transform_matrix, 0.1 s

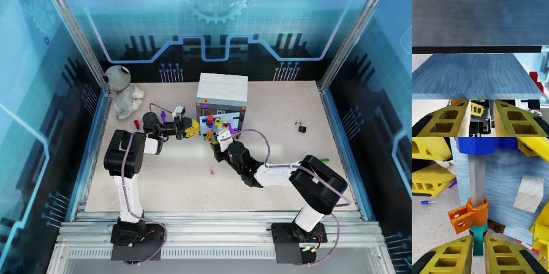R 340 7 130, 80 51 -32, 54 -84 2, 8. L 380 80 168, 5 -100 1, 0 1 100, 20. Camera -151 34 984, 51 1 -86, 0 -100 -1
right matrix: 0.252 0.544 0.800 0.340 0.190 -0.839 0.511 0.007 0.949 0.023 -0.315 0.130; gripper: 0.008
left matrix: 0.999 -0.003 0.055 0.380 0.055 0.014 -0.998 0.080 0.002 1.000 0.014 0.168; gripper: 0.020

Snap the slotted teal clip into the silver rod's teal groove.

right matrix: 0.262 0.546 0.796 0.342 0.200 -0.838 0.508 0.004 0.944 0.026 -0.328 0.129; gripper: 0.000
left matrix: 0.997 -0.066 0.040 0.369 0.038 -0.023 -0.999 0.112 0.067 0.998 -0.021 0.164; gripper: 0.022
